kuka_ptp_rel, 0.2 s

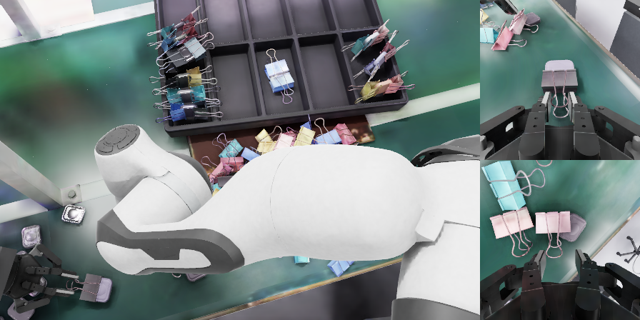R joints 47 34 4 -103 16 121 44, 327 183 79, -38 -2 -93, -69 -66 30, 38. L joints -82 -52 120 -134 20 117 88, 340 404 42, -28 -67 -69, -89 44 -7, 22. Camera 158 89 936, 36 -10 -93, -27 -96 0

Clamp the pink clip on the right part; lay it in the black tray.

R: PTP_REL {A1 0.01, A2 0.34, A3 0.16, A4 -0.44, A5 -0.02, A6 1.02, A7 -0.34}
R: GRIP(37.8)
L: PTP_REL {A1 0.88, A2 1.47, A3 -1.10, A4 -1.44, A5 0.75, A6 1.75, A7 -0.24}
L: GRIP(0.1)
